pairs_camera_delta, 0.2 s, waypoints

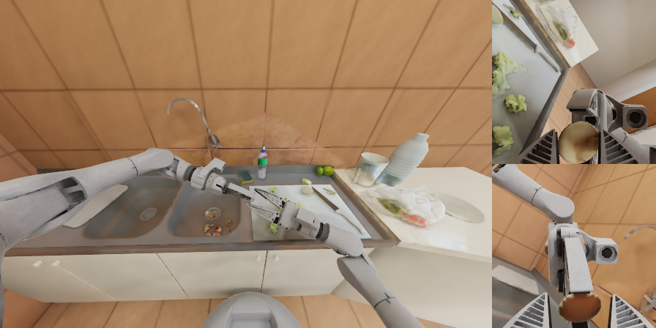R 32 133 537, -89 -39 24, 46 -79 41, 57. L 22 129 540, 93 36 -2, 13 -40 -91, 37. Base. Camera 611, 0 -84 -54

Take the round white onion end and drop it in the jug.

R: position x=-1 y=-1 z=+0 rotation rx=+0.2 ry=+0.1 rz=-0.1 grip=-7 | L: position x=+0 y=+0 z=+0 grip=-4 | base forward=+0 left=+0 turn_left=+0.0
